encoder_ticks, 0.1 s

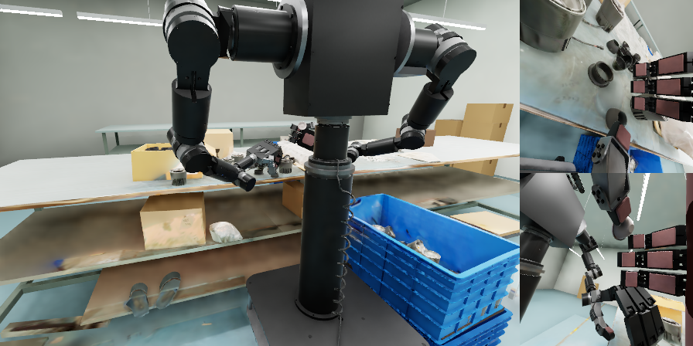R joints 129 -72 -146 -53 24 -39 121, 449 -123 261, 7 33 94, 33 88 -33, 27, tips -22 93 160, -25 131 159, -40 137 123, -36 158 99. L joints 54 87 162 47 159 -43 3, 461 25 42, -21 -86 -47, -95 28 -10, 57, tips -22 -98 157, -25 -158 171, -31 -178 145, -29 -196 117. Camera -733 517 389, 91 -32 -28, -33 -94 0
3514,1229,391,1441,2318,1602,3427,27,-22,93,160,-25,131,159,-40,137,123,-36,158,99,2657,3033,3889,2580,3854,1559,2077,57,-22,-98,157,-25,-158,171,-31,-178,145,-29,-196,117

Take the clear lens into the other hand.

3518,1208,375,1440,2340,1643,3480,26,-22,93,160,-25,131,159,-40,137,123,-36,159,100,2664,2954,3848,2735,3879,1646,2053,56,-22,-98,158,-25,-158,171,-31,-178,145,-29,-197,117
